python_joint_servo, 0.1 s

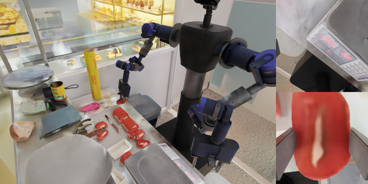R joints 100 -67 -93 -111 21 108 33, 369 -372 76, 20 -3 -98, -13 -99 1, 50. L joints 40 102 -113 -107 42 144 -15, 417 476 265, 3 0 -100, 68 -74 2, 90. Camera 897 658 948, -46 -68 -56, -83 56 0
right.servo_j([1.750, -1.164, -1.624, -1.933, 0.370, 1.877, 0.576])
right.gripper.move(0.050)
left.servo_j([0.691, 1.780, -1.974, -1.867, 0.726, 2.509, -0.266])
left.gripper.move(0.090)

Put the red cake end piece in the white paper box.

right.servo_j([1.890, -1.227, -1.666, -1.914, 0.334, 1.988, 0.592])
right.gripper.move(0.049)
